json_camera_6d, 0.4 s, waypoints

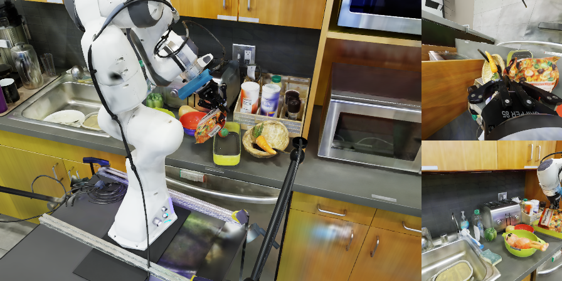R 53 -112 1304, 63 70 33, -76 48 44, 7. Camera 897, 0 -80 -60
{"arm": {"position": [0.053, -0.112, 1.304], "rotation": [-0.153, 0.534, -0.832, -0.759, 0.476, 0.445], "gripper": 0.007}}

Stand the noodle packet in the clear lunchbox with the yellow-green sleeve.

{"arm": {"position": [0.122, -0.115, 1.293], "rotation": [-0.131, 0.528, -0.839, -0.746, 0.504, 0.434], "gripper": 0.000}}
